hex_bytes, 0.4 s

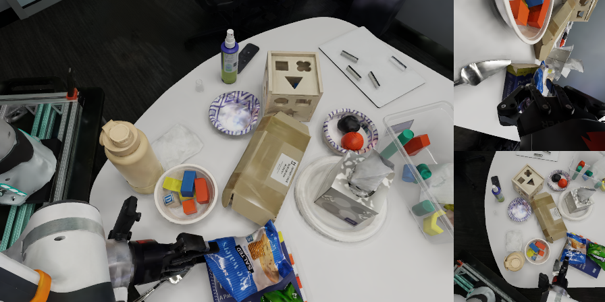R -35 625 80, 81 55 19, 46 -80 38, 36. Camera 739, 0 89 45, 100 0 0

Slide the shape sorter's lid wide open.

7D68CD5A3A308CB7AD95F
